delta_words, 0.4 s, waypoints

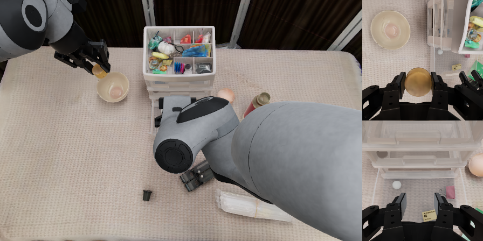R -13 710 294, 2 82 58, 100 -1 -1, 40. L -225 560 373, 26 97 0, 97 -26 -1, 35. Camera 839, -1 93 37, 100 1 0

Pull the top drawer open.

R left 2 up 14 away 39 tipnear 1 ccw 1 open 1 L close 35
